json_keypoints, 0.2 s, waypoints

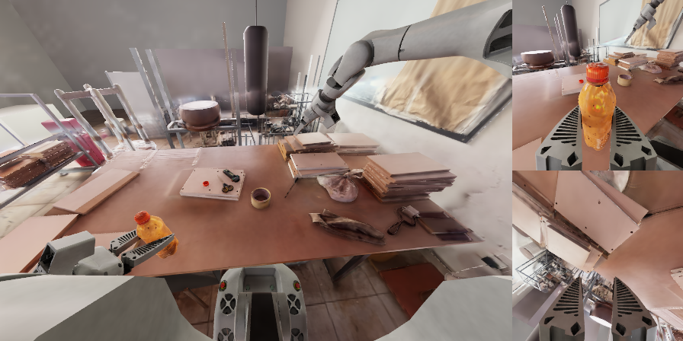R 628 -214 259, 61 11 -78, -56 76 -33, 74. L 117 324 135, 80 -37 -47, -43 -90 -1, 72. Base. Camera -107 25 566, 78 0 -63, 0 -100 0
{"right": {"points": [554.0, -227.3, 352.7, 653.8, -249.7, 274.4, 601.3, -178.8, 243.2]}, "left": {"points": [21.4, 369.0, 191.2, 97.6, 282.3, 134.5, 137.2, 365.8, 135.3]}, "base": [0.0, 0.0, 0.000]}

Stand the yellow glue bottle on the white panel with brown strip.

{"right": {"points": [554.1, -227.0, 352.8, 654.2, -250.2, 274.7, 600.9, -178.1, 242.9]}, "left": {"points": [21.2, 368.1, 206.0, 98.3, 283.6, 149.4, 135.7, 362.3, 150.0]}, "base": [-0.1, 0.0, 0.000]}
